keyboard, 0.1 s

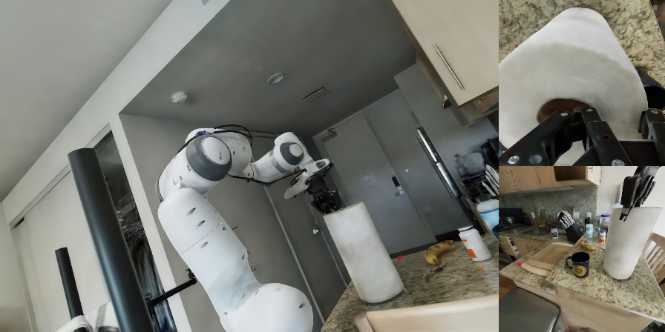R 297 81 1002, 17 98 5, -38 2 92, 37. Camera 347, 8 -20 98, 92 39 0

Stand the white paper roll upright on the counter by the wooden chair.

> f2 x37
